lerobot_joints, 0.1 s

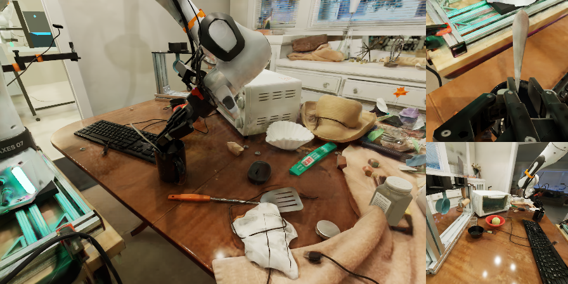R joints 11 39 -49 -115 18 87 -21, 285 -216 119, -67 41 -61, 53 85 -1, 18. Camera 15 -639 366, 65 59 -47, 67 -75 -2
{"j1.pos": 10.8, "j2.pos": 38.5, "j3.pos": -49.1, "j4.pos": -114.9, "j5.pos": 17.7, "j6.pos": 87.3, "j7.pos": -21.3, "grip.pos": 21}

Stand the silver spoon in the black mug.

{"j1.pos": 9.7, "j2.pos": 38.1, "j3.pos": -48.3, "j4.pos": -114.6, "j5.pos": 17.8, "j6.pos": 87.0, "j7.pos": -21.2, "grip.pos": 31}
